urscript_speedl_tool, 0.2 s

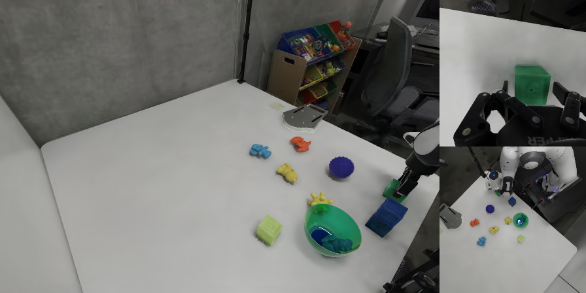R 643 601 469, 0 100 0, -68 1 -74, 81. Camera 641, 1 66 75, 100 -2 0

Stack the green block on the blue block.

speedl(in_tool([0.001, 0.004, -0.010, -0.03, 0.02, 0.00]), a=5)
rq_move(137)
